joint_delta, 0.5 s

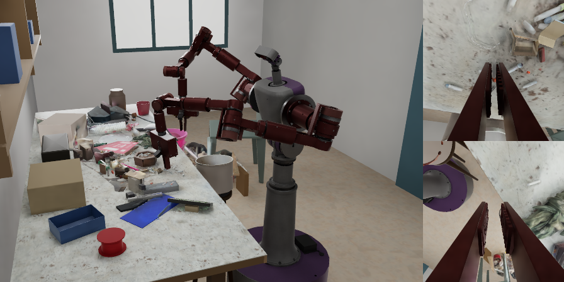R joints 49 59 -29 -98 121 80 0, 407 -281 120, 1 0 -100, 82 -57 1, 13. L joints -27 106 24 -38 -128 88 -66, 563 -16 38, -12 -3 -99, 28 -96 -1, 4. Camera 962 1676 790, -32 -88 -34, -94 34 0

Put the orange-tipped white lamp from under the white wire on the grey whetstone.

R500500500500500500500501 L510382526546513540656497
